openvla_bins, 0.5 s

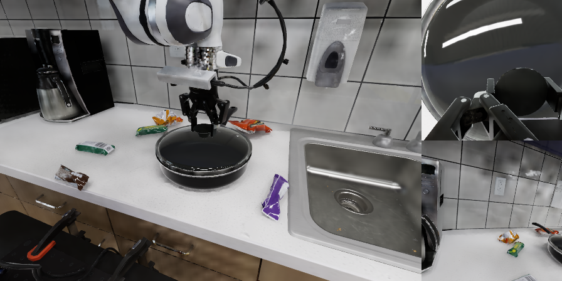R -20 -28 575, -1 88 47, -87 -24 43, 59. Camera 362, 1 -88 -47

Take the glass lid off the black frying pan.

123 104 121 127 126 128 54
